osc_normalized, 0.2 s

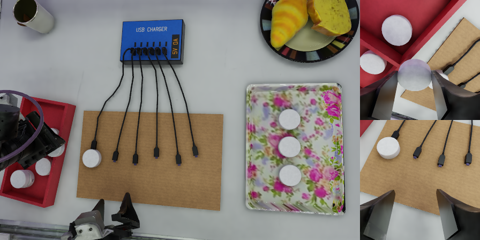R 173 78 69, 89 25 -38, 27 -96 0, 65. L 302 247 82, 29 18 -94, 54 -84 1, 48. Camera 300 -206 705, 11 19 -98, 2 -98 -19

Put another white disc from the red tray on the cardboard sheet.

[0.000, 0.000, 0.000, 0.000, 0.000, 0.000, -0.49, -0.099, -0.193, 0.001, 0.021, -0.005, -0.548, 0.24]
